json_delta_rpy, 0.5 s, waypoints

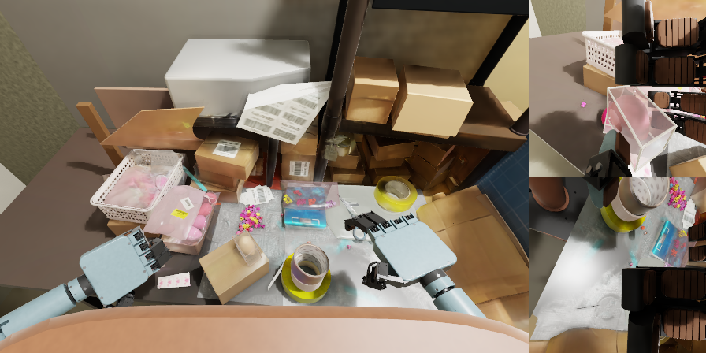R 298 -221 205, -2 1 -100, -99 11 2, 107, tips -76 -55 120, -107 -175 113, -83 -188 109, -14 -82 62, 5 -92 52. L 311 312 148, 43 49 -76, 83 -54 12, 39, tips -71 77 105, -79 132 114, -53 134 111, -12 82 60, 8 92 53. Base. Camera 61 2 748, 66 1 -75, 1 -100 -1

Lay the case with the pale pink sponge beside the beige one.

{"right": {"position": {"x": 0.0, "y": 0.2, "z": 0.1}, "rotation": {"roll": 0.1, "pitch": 0.0, "yaw": 0.0}, "grip": 0.75, "thumb": {"thumb_x": 0.0, "thumb_y": -0.2, "thumb_z": -0.1}, "index": {"index_x": 0.3, "index_y": 0.6, "index_z": 0.2}, "middle": {"middle_x": 0.4, "middle_y": 0.7, "middle_z": 0.3}, "ring": {"ring_x": 0.0, "ring_y": 0.0, "ring_z": 0.1}, "little": {"little_x": 0.0, "little_y": -0.1, "little_z": 0.4}}, "left": {"position": {"x": 0.9, "y": -131.5, "z": 5.9}, "rotation": {"roll": -0.6, "pitch": -1.1, "yaw": -14.0}, "grip": 0.00, "middle": {"middle_x": 0.1, "middle_y": -0.2, "middle_z": 0.0}, "ring": {"ring_x": 0.0, "ring_y": 0.3, "ring_z": 0.7}, "little": {"little_x": 0.0, "little_y": 0.1, "little_z": 0.2}}}
